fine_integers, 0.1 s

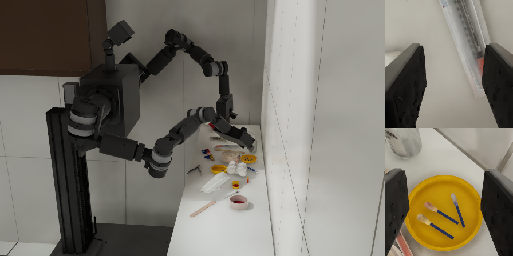R 579 7 69, 51 56 -65, 74 -68 0, 40. L 482 183 74, 7 -2 -100, -18 -98 0, 30. Camera 526 -1776 800, -10 93 -34, 99 10 0
57858,700,6923,-23677,-10433,-10849,3998,48156,18261,7423,31166,-2841,1090,2998

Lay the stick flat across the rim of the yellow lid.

57315,444,7088,-23665,-10537,-10808,3980,48128,18071,7338,31204,-2912,1137,3006
